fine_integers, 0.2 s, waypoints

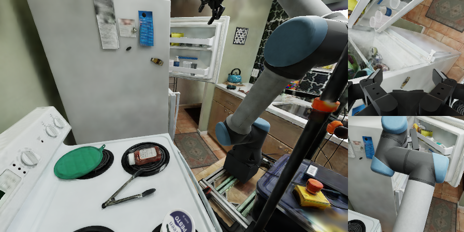R 418 44 684, 67 -1 -74, -74 -17 -66, 85. Camera -249 710 531, 72 -54 -45, -57 -82 6
41824,4442,68435,-19649,16645,-7627,8481

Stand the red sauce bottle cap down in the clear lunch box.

42005,4741,68184,-19669,16587,-7484,8500
